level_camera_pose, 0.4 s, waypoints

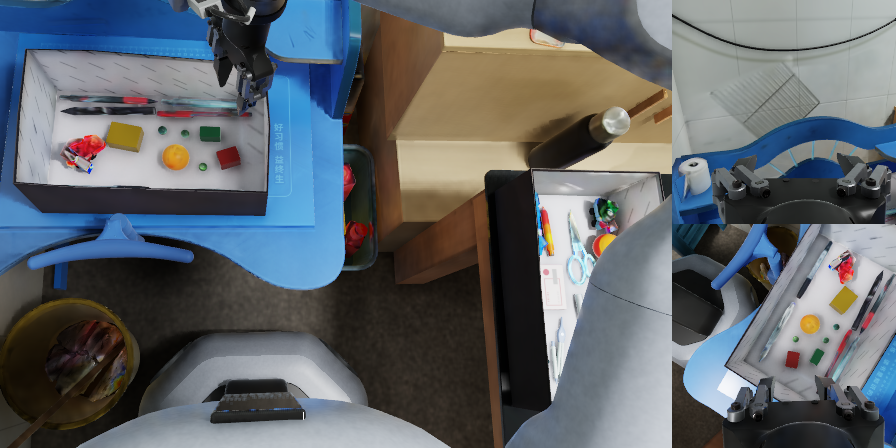R -40 685 312, -14 98 -16, -53 6 85, 46. L -334 579 249, 23 26 94, 97 0 -24, 90. Camera 906, 13 97 21, 99 -13 0
R490671328486598484447506585046 L416645312523526594597500476090

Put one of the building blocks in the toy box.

R485708324487598488461506592045
